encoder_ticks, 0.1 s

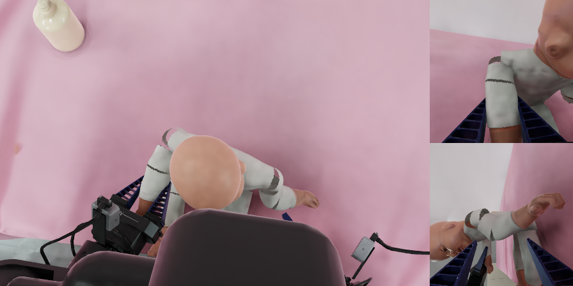R joints 34 -43 33 -101 0 -45 1, 171 -124 118, 80 60 -8, 0 -13 -99, 81. L joints 57 19 -21 -127 -36 -18 42, 203 124 144, 90 -36 -25, -29 -91 28, 42. Camera 138 8 1126, 15 2 -99, 15 -99 0
2437,1559,2427,899,2049,1532,2060,81,2697,2265,1807,605,1643,1843,2531,42

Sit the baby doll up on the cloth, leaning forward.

2494,1515,2405,869,2037,1542,2058,82,2699,2250,1815,624,1642,1816,2546,0
